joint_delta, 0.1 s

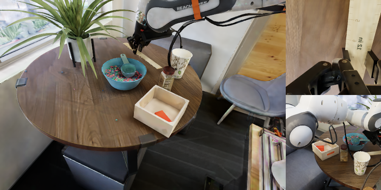R joints -5 38 -2 -76 -9 129 23, 791 -105 46, 24 -16 -96, 43 90 -4, 26. Camera 423 523 399, 33 -67 -66, -85 -51 10

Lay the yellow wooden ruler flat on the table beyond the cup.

R507518491506484529507474
